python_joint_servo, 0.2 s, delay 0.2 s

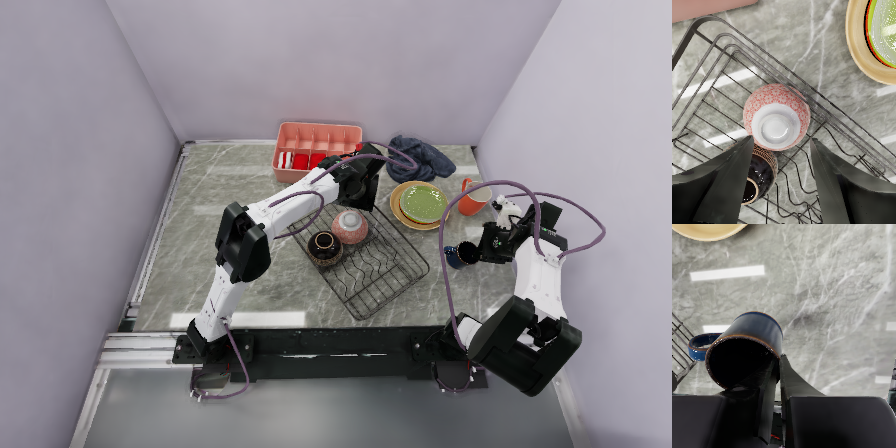R joints -35 67 48 -47 -23 -24, 223 -394 123, 53 11 -84, -5 -99 -16, 6. L joints -48 128 121 -54 -15 -28, 368 -65 149, 51 -19 -84, -28 -96 5, 61. Camera -126 10 857, 51 -2 -86, -1 -100 2
right.servo_j([-0.606, 1.168, 0.835, -0.825, -0.400, -0.412])
right.gripper.move(0.006)
left.servo_j([-0.844, 2.238, 2.117, -0.942, -0.256, -0.496])
left.gripper.move(0.061)

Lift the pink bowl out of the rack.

right.servo_j([-0.651, 1.124, 0.769, -0.846, -0.322, -0.563])
right.gripper.move(0.000)
left.servo_j([-0.853, 2.251, 2.128, -0.992, -0.287, -0.503])
left.gripper.move(0.060)
